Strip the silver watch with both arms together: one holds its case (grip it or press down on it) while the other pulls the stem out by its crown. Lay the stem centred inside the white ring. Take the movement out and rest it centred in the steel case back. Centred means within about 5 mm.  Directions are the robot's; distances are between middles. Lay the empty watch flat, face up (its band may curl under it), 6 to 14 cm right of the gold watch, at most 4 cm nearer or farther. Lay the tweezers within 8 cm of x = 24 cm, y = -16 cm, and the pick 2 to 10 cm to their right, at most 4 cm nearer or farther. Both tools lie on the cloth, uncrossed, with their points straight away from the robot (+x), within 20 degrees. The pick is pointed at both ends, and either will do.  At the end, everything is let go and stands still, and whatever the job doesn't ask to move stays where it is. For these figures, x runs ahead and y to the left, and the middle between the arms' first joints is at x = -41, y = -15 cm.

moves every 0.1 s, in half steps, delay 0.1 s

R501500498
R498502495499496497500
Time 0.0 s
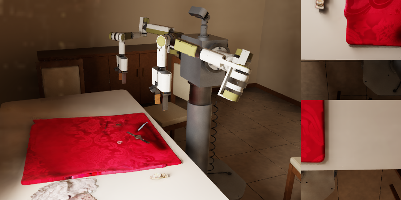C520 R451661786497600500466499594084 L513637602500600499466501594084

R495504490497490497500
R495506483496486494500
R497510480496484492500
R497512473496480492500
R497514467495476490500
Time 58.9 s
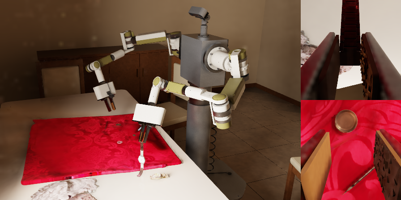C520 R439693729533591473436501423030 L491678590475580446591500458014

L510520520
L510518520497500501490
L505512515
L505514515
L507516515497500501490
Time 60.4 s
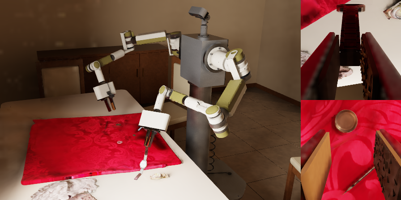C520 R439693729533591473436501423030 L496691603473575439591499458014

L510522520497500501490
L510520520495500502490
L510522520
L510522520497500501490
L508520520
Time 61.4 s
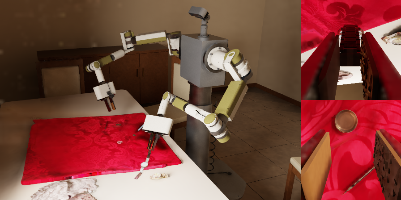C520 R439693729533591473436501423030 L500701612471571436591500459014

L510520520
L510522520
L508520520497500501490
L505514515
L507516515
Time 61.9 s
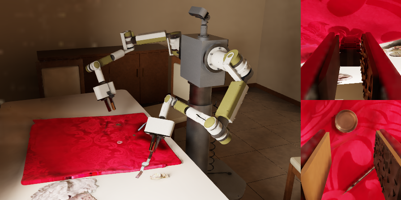C520 R439693729533591473436501423030 L503705617470569434591500459014

L509518516497500501490
L510520519
L510520520
L507516515
L505514515497500501490
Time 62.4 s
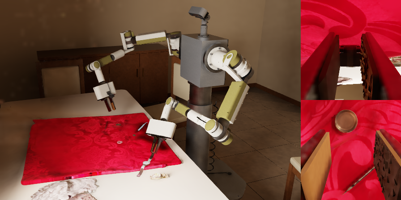C520 R439693729533591473436501423030 L505710621470568433591500459014

L505514515
L506512513
L505510508
L504510508
L503510510
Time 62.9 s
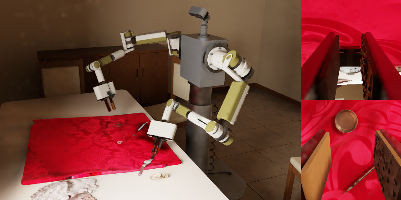C520 R439693729533591473436501423030 L506713624470567432591500459014

L505510510
L504506508
hold
hold
L500500500500500500517
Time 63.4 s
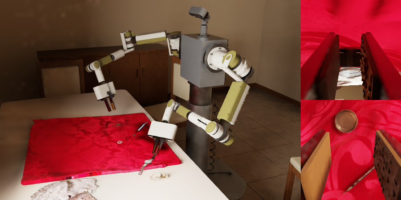C520 R439693729533591473436501423030 L506714625470567432591500459014

L500500500500500500517
L500500500500500500507
hold
hold
hold
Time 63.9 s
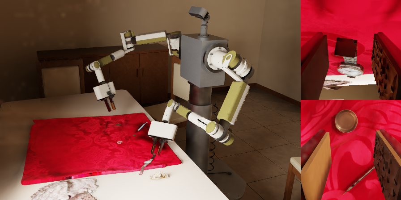C520 R439693729533591473436501423030 L506714625470567432591500459030

L500494500
L500486500
L498476499
L498472499
L498472499
L500484500
L500496500
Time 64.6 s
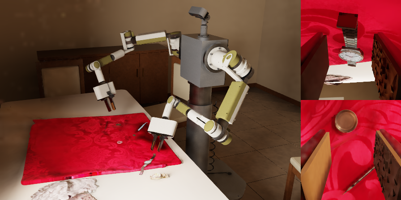C520 R439693729533591473436501423030 L506708625469567433591500459030

hold
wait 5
L498500493
L494498476501496498500
L487496453501492496500
L482492432504488495500
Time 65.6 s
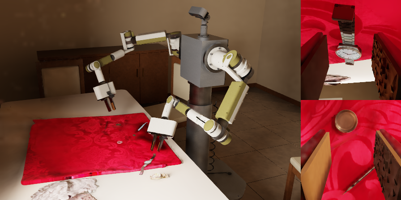C520 R439693729533591473436501423030 L505708621472568432592499461030

L484486415505484493500
L486476403506478494500
L490466399510474495500
L494458398511472498500
L500450406515470499500
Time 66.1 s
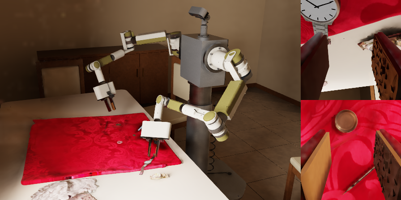C520 R439693729533591473436501423030 L503702597490575435598496480030

L504446418516470502500
L505446432518470504500
L509450446518472504500
L508454460516476504500
L507464475511484504500
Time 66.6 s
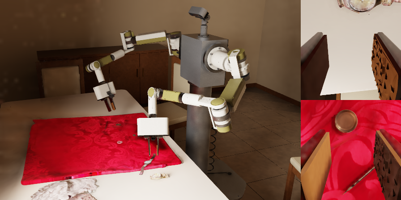C520 R439693729533591473436501423030 L505690582504585447600498505030

L504478484508490503500
L502492494
hold
hold
hold
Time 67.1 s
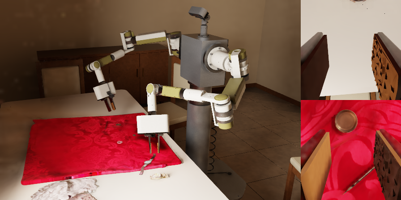C520 R439693729533591473436501423030 L505687580505587450600499509030

hold
R505506493499494502500
R519520477501476509500
R540536453503454516500
R559546430503436522500
R571552415501424526500
R581552404501414528500
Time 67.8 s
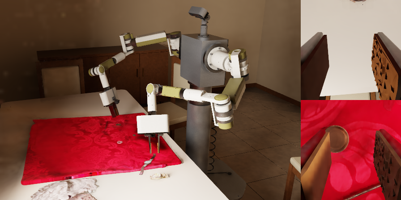C520 R449702716525596488477494403030 L505687580505587450600499509030

R589546396501410528500
R589534394501412528500
R585524401499418525500
R579514411498428523500
R563508431498446516500
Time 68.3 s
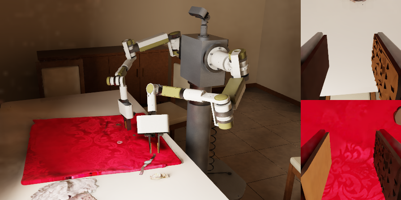C520 R469710691504600500553498415030 L505687580505587450600499509030

R538502459498470510500
R517500483499490504500
R503500497
hold
hold
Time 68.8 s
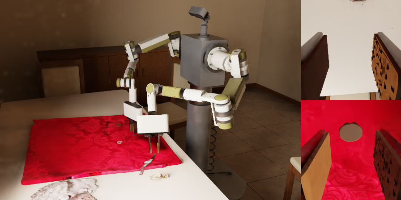C520 R475710686500600500564500423030 L505687580505587450600499509030

hold
R501512503502492501500
R503522503500486500500
R501518503500492500500
R501516503500494500500
R502518501500494500500
R501514503
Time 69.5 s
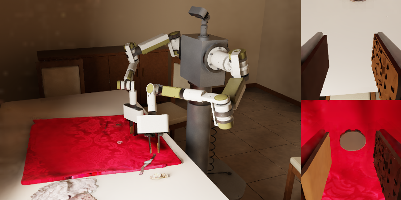C520 R475715686500600500570500429030 L505687580505587450600499509030

R500510500
R500510500
R500508500
R500504500
R502506501
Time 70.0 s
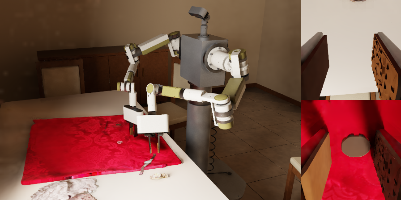C520 R475717687499600500570501429030 L505687580505587450600499509030

R500506500
R500506500500498500494
R502506501500498500494
R500504500500498500488
R500498500501500498488
R498498499500500500488
R497496501500500500490
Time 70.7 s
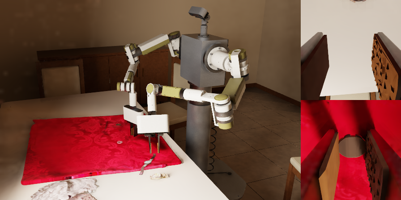C520 R475717687500600501571500429017 L505687580505587450600499509030

R497500501500500500491
R500500500500500500494
R500500500500500500494
R499492502500500500504
R500482500
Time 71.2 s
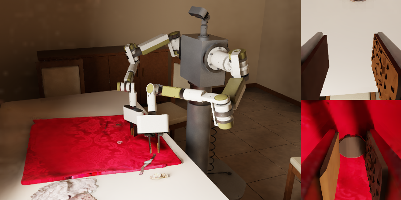C520 R475716687500600500571500429017 L505687580505587450600499509030

R498476499
R498472499
R498470499
R498480499
R498492499
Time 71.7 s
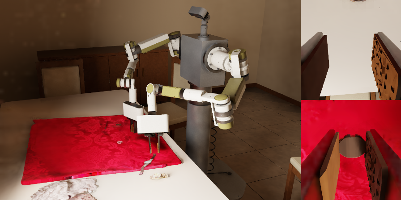C520 R475710687500600500571500430017 L505687580505587450600499509030

hold
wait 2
R484500515
R447504553500504500500
R404508601500508500500
R381508636500510500500
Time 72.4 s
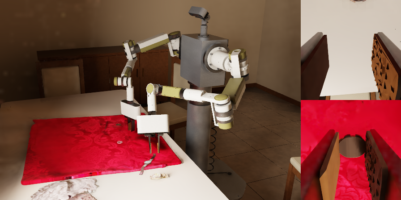C520 R465711697500600500569500428017 L505687580505587450600499509030

R384504645500512500500
R406500632502512501500
R443498588502508501500
R479498535
R497500508
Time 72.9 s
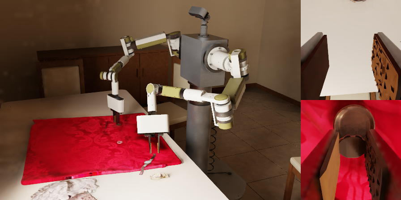C520 R445711724500600501564501423017 L505687580505587450600499509030

hold
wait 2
R504506501
R514520503
R518524504
R511514504
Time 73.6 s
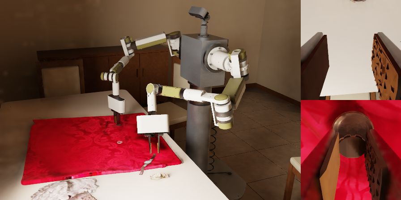C520 R447714723500600501564501424017 L505687580505587450600499509030

R504504501
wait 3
R499500502
R499502502
R499502502
hold
hold
R499502502
hold
hold
R500500500500500500514
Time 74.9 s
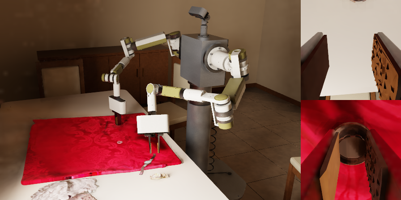C520 R448715724500600501564501423017 L505687580505587450600499509030

R500500500500500500507
hold
hold
hold
hold
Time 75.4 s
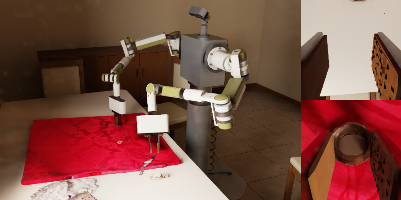C520 R448714724500600501564501423025 L505687580505587450600499509030

hold
R498492499
R498484499
R495478496
R492474493
R490472492
R493480495
R497492497
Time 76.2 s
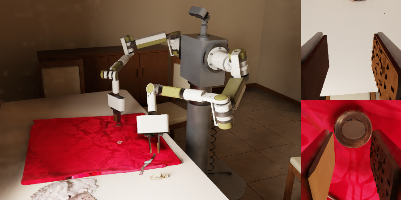C520 R446708723500600501564501423025 L505687580505587450600499509030

hold
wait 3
R555508490506482496500
R672520477521444484500
R752518474527418478500
R707506481519430481500
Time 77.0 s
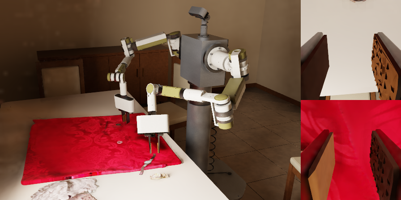C520 R475711720506599515586502450025 L505687580505587450600499509030

R592500493507468492500
R518502498
hold
hold
hold
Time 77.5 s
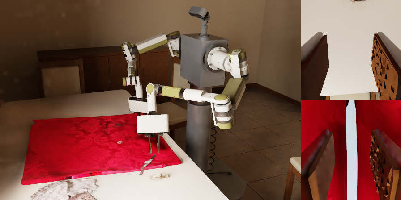C520 R487710719507598519593500463025 L505687580505587450600499509030

R500504500
R499508502
R501510503
R501510503
R500508500
R500506500
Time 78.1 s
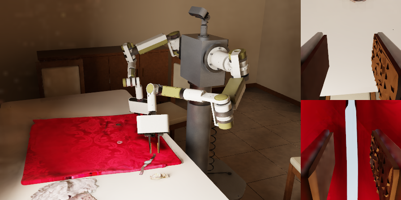C520 R487713720507598519593500463025 L505687580505587450600499509030

R500506500
R500506500
R499506502
R499506502
R500506500
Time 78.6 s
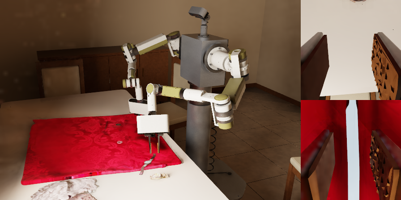C520 R487714720507598519593500463025 L505687580505587450600499509030

R500506500
R500504500
R500504500
R500504500
R500504500
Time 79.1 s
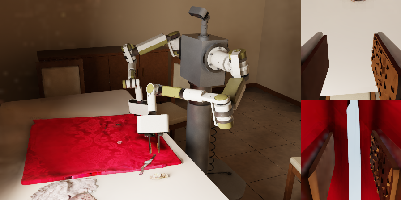C520 R487715720507598519593500463025 L505687580505587450600499509030

R500504500
R500504500
R500504500
R500504500
hold
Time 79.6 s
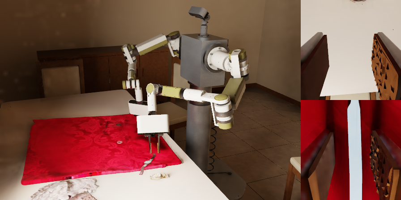C520 R487716720507598519593501463025 L505687580505587450600499509030

hold
hold
hold
hold
R500504500
R500504500
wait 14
R502500501
R502500501500498500494
R500502500500498500494
R499502497500498500488
R500498500500500500489
R498498499500500500492
R500496500500500500493
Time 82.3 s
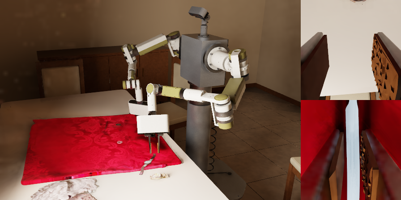C520 R487716720507598519593501463009 L505687580505587450600499509030

R500498500500500500494
R498500499500500500495
R500500500500500500495
R500500500500500500504
R500488500
R500476500
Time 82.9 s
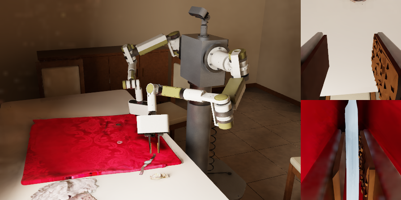C520 R487715720507598519593501463009 L505687580505587450600499509030

R498476499
R498476499
R500472500
R498470499
R498470499
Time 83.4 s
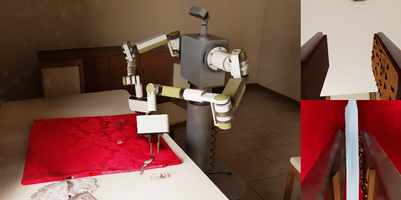C520 R487708720507598519593500463009 L505687580505587450600499509030

R498472499
R498480499
R498478499
R500474500
R500472500
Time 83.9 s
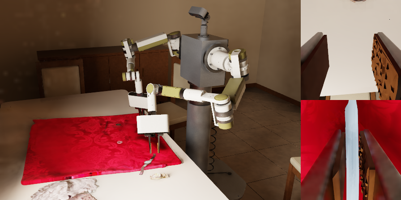C520 R487702720507598519593500463009 L505687580505587450600499509030

R500472500
R498470499
R498478499
R498490499
hold
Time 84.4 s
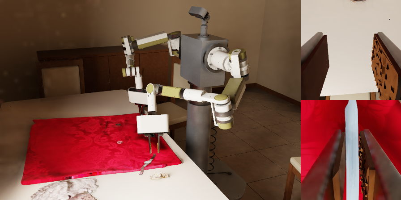C520 R487696720507598519593501463009 L505687580505587450600499509030

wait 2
R498502499
R497502497500506500500
R495502492499514502500
R491504488501522504500
R488506485500528506500
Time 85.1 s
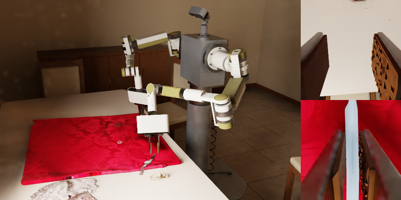C520 R486696719508598519589502454009 L505687580505587450600499509030

R486508480499532508500
R485508477499538508500
R481508476499542508500
R479510475499546508500
R478510473497548509500
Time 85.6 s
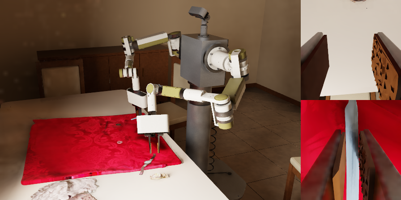C520 R481698713506599515565508424009 L505687580505587450600499509030

R478510473497550509500
R476510472499554508500
R474510472499556508500
R474510472497556509500
R474510472497556509500
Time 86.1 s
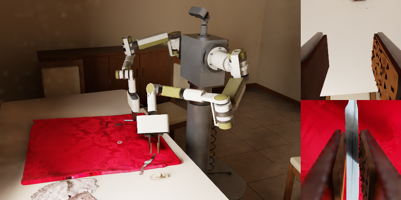C520 R475701705504599510518509402009 L505687580505587450600499509030

R473510473497554508500
R473510473497554508500
R475510476497552508500
R476508479496550505500
R476508479496548505500
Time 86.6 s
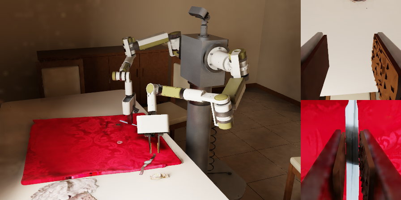C520 R468703699501600506467506406009 L505687580505587450600499509030

R477508481496544505500
R481506482497538503500
R481506487499534504500
R485504488499530504500
R489504490497522501500
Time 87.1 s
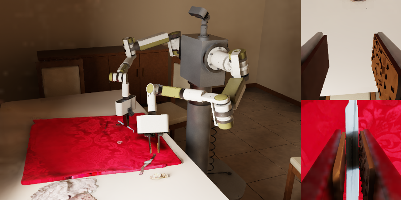C520 R463704695499600503435502424009 L505687580505587450600499509030

R492504493497516501500
R495502496499510502500
hold
hold
hold
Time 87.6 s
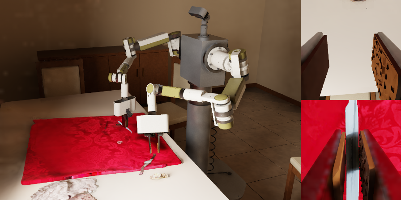C520 R461705693498600502430500429009 L505687580505587450600499509030

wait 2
R498500499
R496500499500506500500
R493502495499514502500
R488504491497522501500
R485504488497528503500
R483504488497532503500
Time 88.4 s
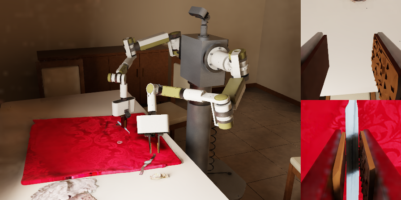C520 R459706692497600501419498441009 L505687580505587450600499509030

R482504485495536502500
R478506486495542502500
R476506485497546503500
R474506484494550504500
R473506482492552504500
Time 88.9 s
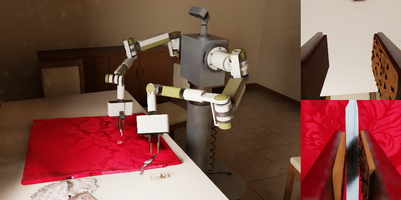C520 R453707688494600498402494479009 L505687580505587450600499509030

R472506483493552502500
R470506483492554504500
R470506483492554504500
R469506485493554502500
R471506485491554501500
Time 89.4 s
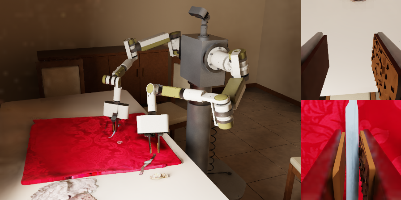C520 R445709683490599496405491531009 L505687580505587450600499509030

R471504485490552503500
R472504488490552503500
R472504488491550501500
R474504491491546501500
R477504492493542502500
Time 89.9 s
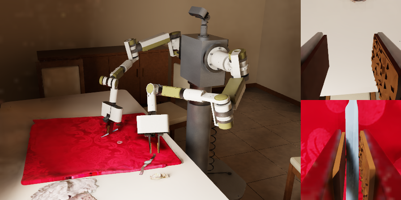C520 R437710680485599493432495573009 L505687580505587450600499509030

R479504493493538502500
R481502493493532502500
R485502495494528500500
R487502495496522501500
R491502497496516501500
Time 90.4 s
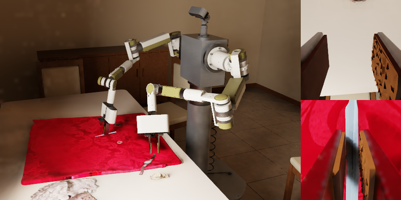C520 R433710678482598492456499590009 L505687580505587450600499509030

R494500498497508501500
hold
hold
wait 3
R500510500
R500518500
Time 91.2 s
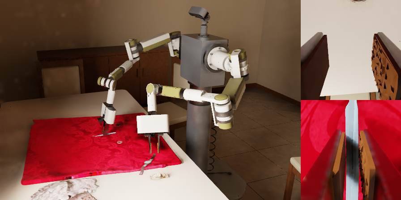C520 R432711678481598492459500591009 L505687580505587450600499509030

R502514501
R502512501
R500514500
R500512500
R502508501
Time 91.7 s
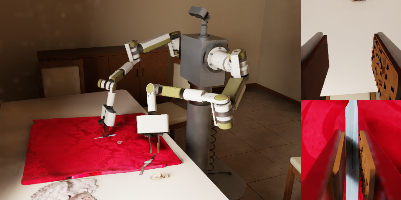C520 R432715678481598492459500591009 L505687580505587450600499509030

R502504501501500498516
R500500500501500498516
R500500500500500500506
hold
hold
